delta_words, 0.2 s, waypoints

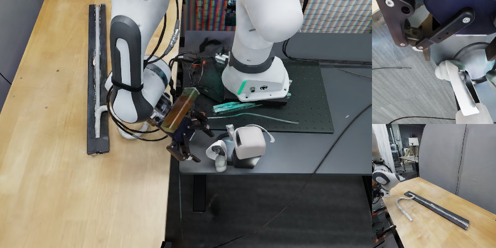R 58 796 320, 75 53 -40, 48 -2 88, 88. Camera 867, 0 89 45, 100 0 0

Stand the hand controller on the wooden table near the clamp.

R right 22 down 15 near 5 tipnear 1 ccw 1
